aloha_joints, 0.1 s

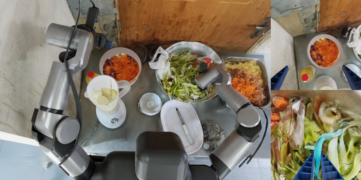R joints -94 -69 94 -79 -86 63 41, 521 -328 134, 30 -16 -94, -95 4 -30, 12. L joints 23 164 39 -54 -31 -72 -93, 535 220 517, 57 -7 -82, -15 -99 -2, 101. Camera 47 52 1261, 34 0 -94, 3 -100 1
[0.405, 2.860, 0.679, -0.948, -0.545, -1.250, -1.627, 1.00, -1.648, -1.204, 1.647, -1.385, -1.497, 1.105, 0.715, 0.12]

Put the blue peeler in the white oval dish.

[0.405, 2.860, 0.679, -0.948, -0.545, -1.250, -1.627, 1.00, -1.717, -1.261, 1.639, -1.517, -1.483, 1.182, 0.749, 0.00]
